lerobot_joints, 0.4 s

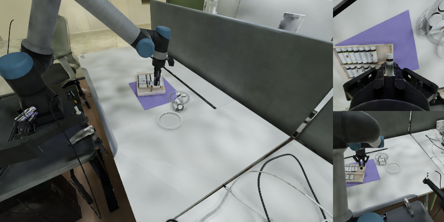R joints -200 -56 100 -124 -89 4, 587 -64 91, -16 7 -98, -41 -91 0, 22. Camera 218 -810 583, 38 64 -66, 86 -51 0
{"j1.pos": -199.7, "j2.pos": -55.9, "j3.pos": 100.0, "j4.pos": -123.8, "j5.pos": -89.3, "j6.pos": 4.4, "grip.pos": 26}

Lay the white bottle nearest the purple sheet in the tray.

{"j1.pos": -197.2, "j2.pos": -53.3, "j3.pos": 96.3, "j4.pos": -122.0, "j5.pos": -89.2, "j6.pos": 4.9, "grip.pos": 12}
